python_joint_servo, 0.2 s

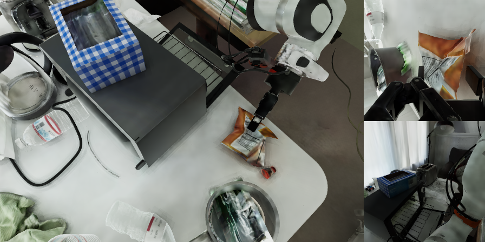R joints 68 35 -4 -116 -108 141 57, 380 553 45, 79 23 -57, -55 -17 -82, 59. Camera 685 651 610, -26 -36 -89, -79 62 -2
arm.servo_j([1.180, 0.611, -0.073, -2.021, -1.888, 2.456, 0.992])
arm.gripper.move(0.059)

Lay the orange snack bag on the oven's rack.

arm.servo_j([1.165, 0.626, -0.074, -1.998, -1.892, 2.487, 0.986])
arm.gripper.move(0.060)
